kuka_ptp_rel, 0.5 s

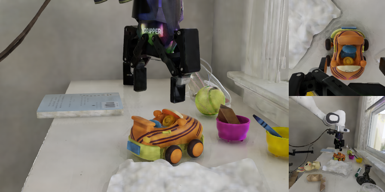R joints -2 -7 4 -126 0 120 -9, 509 22 91, 0 0 -100, -21 98 -1, 88. Camera 274 -458 220, 40 89 -23, 91 -41 0

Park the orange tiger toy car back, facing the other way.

PTP_REL {A1 -0.01, A2 -0.19, A3 0.01, A4 1.03, A5 0.02, A6 -1.22, A7 0.00}
GRIP(87.8)
